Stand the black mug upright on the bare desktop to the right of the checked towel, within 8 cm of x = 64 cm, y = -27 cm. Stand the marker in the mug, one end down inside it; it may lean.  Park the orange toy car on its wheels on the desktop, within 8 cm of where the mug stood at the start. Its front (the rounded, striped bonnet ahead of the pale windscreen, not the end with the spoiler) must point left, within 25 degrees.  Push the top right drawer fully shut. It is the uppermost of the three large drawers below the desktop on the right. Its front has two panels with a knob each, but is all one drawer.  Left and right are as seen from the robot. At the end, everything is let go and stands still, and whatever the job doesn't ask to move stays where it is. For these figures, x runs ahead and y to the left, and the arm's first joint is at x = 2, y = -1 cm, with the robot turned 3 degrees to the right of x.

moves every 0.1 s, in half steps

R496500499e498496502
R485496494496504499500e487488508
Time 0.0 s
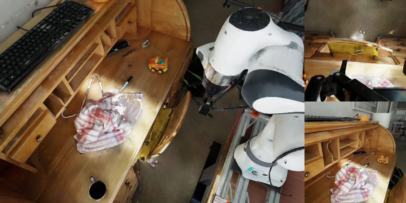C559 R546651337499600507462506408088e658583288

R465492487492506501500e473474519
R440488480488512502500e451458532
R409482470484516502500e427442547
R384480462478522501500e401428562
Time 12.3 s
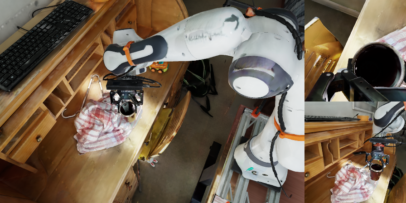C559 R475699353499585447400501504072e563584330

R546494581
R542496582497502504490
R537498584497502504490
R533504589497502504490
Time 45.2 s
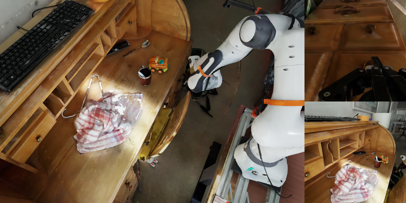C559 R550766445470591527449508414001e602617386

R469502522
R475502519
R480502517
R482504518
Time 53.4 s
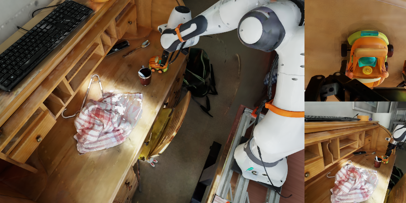C559 R516724449479598503480498402088e587595369

R492528515
R492530515
R492532517
R492530517
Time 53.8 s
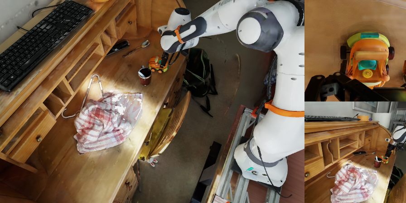C559 R516726449479598503480498402088e586596370

R492526517
R492520517
R492516517
R492514517
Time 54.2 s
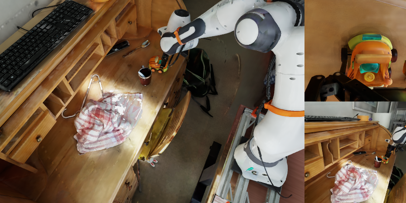C559 R516728450480598503480499402088e586597370

R492510513
R495506509
R497502506
hold
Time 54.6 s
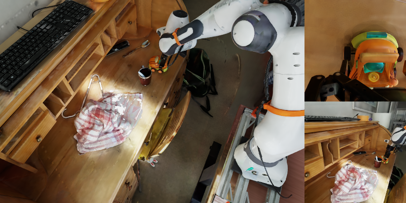C559 R515729451480598504479500402088e584599371

hold
R503498496
R503498496
R503498496
R503498496
R503498496
R503498496
R503498496
R503498496500500500460
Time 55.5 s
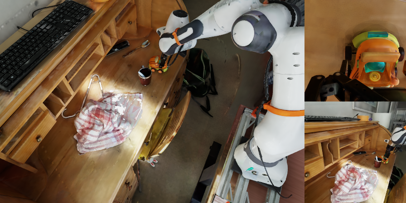C559 R514729452480598504479500402086e584599371

R503498496500500500460
R503498496500500500460
R503498496500500500460
R503498494500500500460
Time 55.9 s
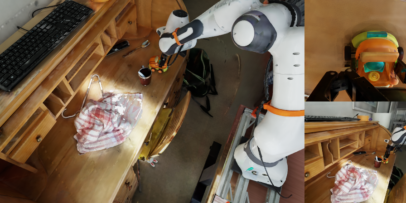C559 R514729452480598504479500402064e584599371

R505498495500500500460
R505500495500500500460
R505500495500500500460
R503500496
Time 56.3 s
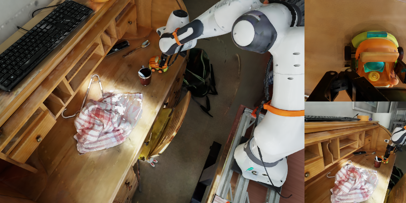C559 R515729452480598504479500402064e584599371

R503500496
hold
hold
hold
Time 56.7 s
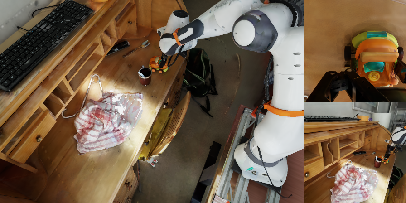C559 R515729451480598505479500402064e585598371

R498498500
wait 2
R498482500
R498466500
R497434494
R493408489
